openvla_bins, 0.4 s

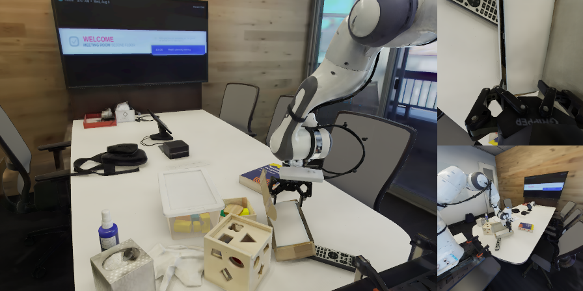R 246 215 1031, -5 94 33, -100 -8 5, 88. Camera 623, 1 -94 -33

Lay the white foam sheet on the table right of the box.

124 139 132 129 127 136 255
